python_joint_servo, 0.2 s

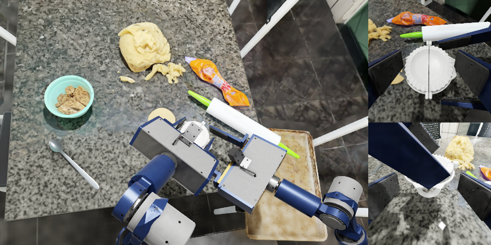R joints -79 96 54 -116 10 59 -6, 450 67 90, 67 66 -34, 70 -71 -1, 83. L joints -114 -112 127 -125 0 113 3, 473 89 115, 50 -50 -71, -71 -71 -1, 74. Camera 290 222 695, 34 -18 -92, -15 -98 13
right.servo_j([-1.383, 1.682, 0.941, -2.024, 0.172, 1.023, -0.113])
right.gripper.move(0.083)
left.servo_j([-1.995, -1.963, 2.221, -2.183, -0.008, 1.970, 0.049])
left.gripper.move(0.074)

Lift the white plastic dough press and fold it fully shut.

right.servo_j([-1.379, 1.686, 0.938, -2.008, 0.170, 1.012, -0.117])
right.gripper.move(0.081)
left.gripper.move(0.070)
